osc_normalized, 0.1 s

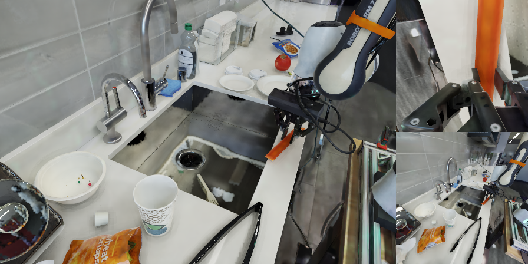R 302 -110 190, 0 1 -100, 97 -23 -1, 26. Camera 272 604 695, 35 -71 -61, -88 -48 6

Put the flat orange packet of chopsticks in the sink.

[0.110, -0.024, 0.057, 0.000, -0.003, 0.064, 1.00]
